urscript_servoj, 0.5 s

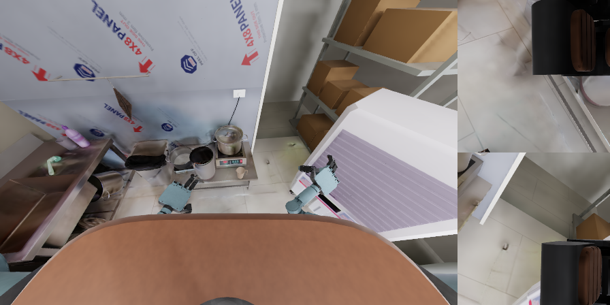R joints 111 -89 30 37 -67 -102 -16, 462 -459 695, 68 20 -71, -22 97 7, 145, tips -79 -43 124, -125 -204 92, -101 -217 86, -14 -82 62, 5 -92 53. L joints -40 -128 -104 109 -97 -47 -26, 300 232 644, -7 29 -95, 100 8 -5, 146, tips -81 47 121, -118 210 87, -92 222 83, -12 82 61, 8 92 53. Torso joints 408. Base. Camera 63 -2 1310, 64 1 -77, 0 -100 -1
servoj([1.9355, -1.5517, 0.5270, 0.6519, -1.1751, -1.7873, -0.2877]) # right
rq_move(1) # right
set_thumb([-0.079, -0.043, 0.124]) # right
set_index([-0.125, -0.204, 0.092]) # right
set_middle([-0.101, -0.217, 0.086]) # right
set_ring([-0.014, -0.082, 0.062]) # right
set_little([0.005, -0.092, 0.053]) # right
servoj([-0.6975, -2.2291, -1.8205, 1.9103, -1.6923, -0.8231, -0.4613]) # left
rq_move(1) # left
set_thumb([-0.081, 0.047, 0.121]) # left
set_index([-0.118, 0.210, 0.087]) # left
set_middle([-0.092, 0.222, 0.083]) # left
set_ring([-0.012, 0.082, 0.061]) # left
set_little([0.008, 0.092, 0.053]) # left
set_torso([0.408])
set_base([0.000, 0.000, 0.0000])

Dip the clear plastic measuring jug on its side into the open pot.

set_middle([-0.092, 0.222, 0.082]) # left
set_base([0.025, 0.000, -0.0385])
